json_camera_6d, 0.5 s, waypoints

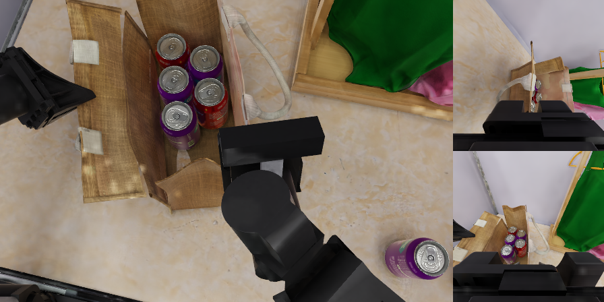R 35 -9 528, -12 -76 64, 99 -13 3, 42. L -212 -81 603, 54 -46 70, 64 -31 -70, 3. Camera 762, 0 -28 -96
{"right": {"position": [0.035, -0.009, 0.528], "rotation": [-0.060, -0.635, -0.770, 0.991, -0.129, 0.029], "gripper": 0.042}, "left": {"position": [-0.212, -0.081, 0.603], "rotation": [-0.547, -0.828, -0.125, 0.638, -0.315, -0.703], "gripper": 0.003}}

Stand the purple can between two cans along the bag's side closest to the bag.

{"right": {"position": [0.034, -0.015, 0.535], "rotation": [-0.059, -0.633, -0.772, 0.994, -0.109, 0.013], "gripper": 0.043}, "left": {"position": [-0.212, -0.081, 0.603], "rotation": [-0.547, -0.828, -0.124, 0.637, -0.316, -0.703], "gripper": 0.000}}
